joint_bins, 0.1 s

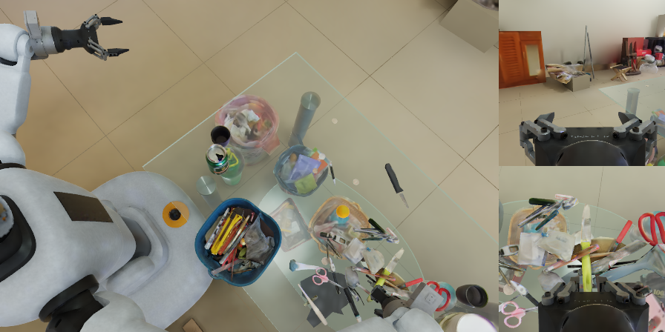R joints -114 -47 18 67 114 -27 -37, 517 -583 56, 24 5 -97, 19 -98 0, 26. L joints 86 -60 -86 -112 -25 35 63, 418 442 181, 89 -37 -26, -39 -92 0, 102. Camera 291 -295 1016, 18 22 -96, 77 -63 0

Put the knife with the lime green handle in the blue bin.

122 125 127 126 133 131 128 65 128 128 128 128 128 128 128 255
